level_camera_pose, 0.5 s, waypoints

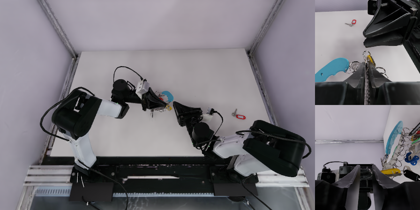R 68 680 379, -24 2 97, 3 100 -2, 14. L 5 688 395, 99 -4 -14, -15 -3 -99, 2. Camera 853, -3 87 49, 100 3 0
R517670345476502597503600498014 L501672349599496486485497401002

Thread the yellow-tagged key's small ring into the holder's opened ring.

R516671344435503576503600499014 L501672348599496485485497401000
